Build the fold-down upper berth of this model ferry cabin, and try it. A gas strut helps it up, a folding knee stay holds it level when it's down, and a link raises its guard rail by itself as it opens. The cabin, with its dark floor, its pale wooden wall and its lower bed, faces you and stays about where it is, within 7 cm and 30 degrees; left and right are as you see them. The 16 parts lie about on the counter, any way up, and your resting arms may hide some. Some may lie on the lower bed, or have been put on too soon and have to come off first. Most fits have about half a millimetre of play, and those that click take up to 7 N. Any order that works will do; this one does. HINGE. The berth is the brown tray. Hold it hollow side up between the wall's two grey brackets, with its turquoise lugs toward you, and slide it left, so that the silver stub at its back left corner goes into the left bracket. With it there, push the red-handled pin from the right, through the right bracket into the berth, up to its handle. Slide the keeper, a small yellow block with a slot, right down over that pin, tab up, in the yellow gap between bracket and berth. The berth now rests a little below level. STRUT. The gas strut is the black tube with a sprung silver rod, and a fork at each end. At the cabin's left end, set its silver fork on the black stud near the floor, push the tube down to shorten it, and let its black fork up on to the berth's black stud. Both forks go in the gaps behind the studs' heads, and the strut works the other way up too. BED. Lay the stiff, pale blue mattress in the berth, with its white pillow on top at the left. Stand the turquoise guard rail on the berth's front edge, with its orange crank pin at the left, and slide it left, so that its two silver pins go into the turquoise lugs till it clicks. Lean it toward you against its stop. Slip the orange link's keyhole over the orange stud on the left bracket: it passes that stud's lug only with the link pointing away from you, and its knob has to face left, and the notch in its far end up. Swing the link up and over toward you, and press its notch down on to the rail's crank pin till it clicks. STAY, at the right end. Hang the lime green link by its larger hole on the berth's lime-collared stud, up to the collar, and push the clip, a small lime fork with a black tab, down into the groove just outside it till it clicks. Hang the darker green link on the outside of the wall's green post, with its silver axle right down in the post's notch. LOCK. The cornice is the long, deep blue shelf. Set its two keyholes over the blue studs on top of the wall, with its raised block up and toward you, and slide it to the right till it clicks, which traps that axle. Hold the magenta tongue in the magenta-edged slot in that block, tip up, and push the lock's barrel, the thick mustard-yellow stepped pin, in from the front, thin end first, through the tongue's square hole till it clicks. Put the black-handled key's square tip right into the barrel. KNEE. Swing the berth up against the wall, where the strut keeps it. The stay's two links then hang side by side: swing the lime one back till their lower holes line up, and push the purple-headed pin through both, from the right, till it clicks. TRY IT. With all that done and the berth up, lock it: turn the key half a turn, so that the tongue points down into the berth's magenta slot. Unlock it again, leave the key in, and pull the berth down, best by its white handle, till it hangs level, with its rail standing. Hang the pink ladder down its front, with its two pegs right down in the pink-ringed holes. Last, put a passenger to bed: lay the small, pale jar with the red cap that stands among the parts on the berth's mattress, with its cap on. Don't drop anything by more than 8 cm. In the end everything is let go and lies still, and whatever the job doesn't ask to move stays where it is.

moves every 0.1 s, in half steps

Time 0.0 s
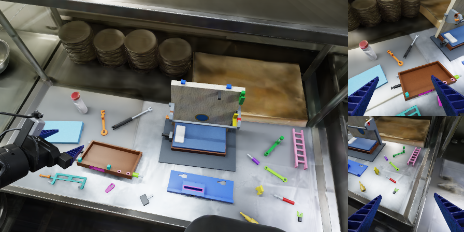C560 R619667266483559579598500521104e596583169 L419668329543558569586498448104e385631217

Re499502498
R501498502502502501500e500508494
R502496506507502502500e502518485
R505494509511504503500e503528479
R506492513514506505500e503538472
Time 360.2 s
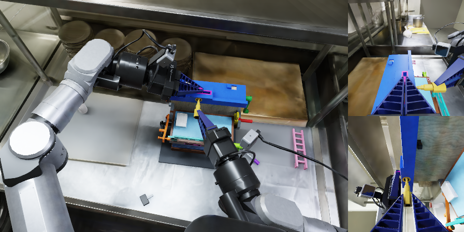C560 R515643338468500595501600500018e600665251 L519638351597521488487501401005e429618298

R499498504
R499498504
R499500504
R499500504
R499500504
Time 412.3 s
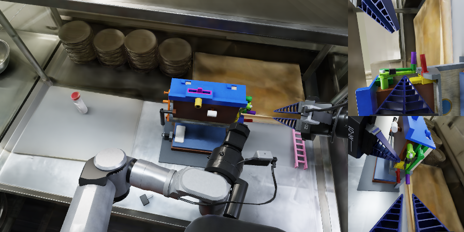C560 R574660344426553541517456588020e620620248 L552662345547519586492598483000e458654296

L493496483
L496498486
L498500492
L498500492
L495498491
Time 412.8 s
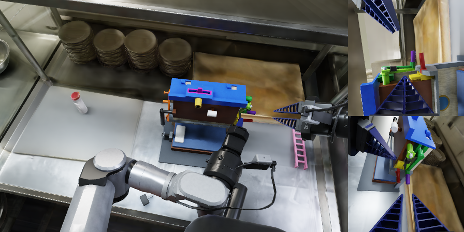C560 R574660344426553541517456588020e620620248 L551662342547519586492598483000e458655296

L497498488
L497500490
L498500492
L498500494500500500540
L499500498502500499540
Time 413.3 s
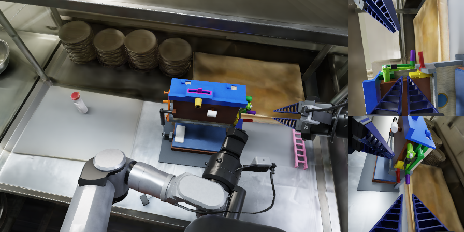C560 R574660344426553541517456588020e620620248 L550662340547518586492598484020e458655295

L501500498500500500540
L501502498500500500526
L502500499500500500513
hold
hold
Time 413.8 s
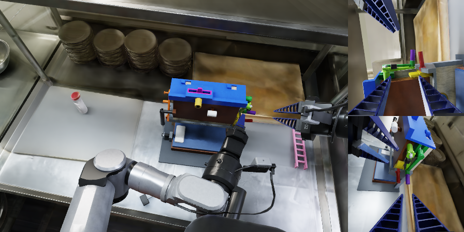C560 R574660344426553541517456588020e620620248 L550662340547518587492598484055e457655295

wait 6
L506494498501502498500e498498501
L521480492506512492500e493494504
L540462481513522488500e485488506
L553450467519532485500e480482510
L565446448520542482500e476478511
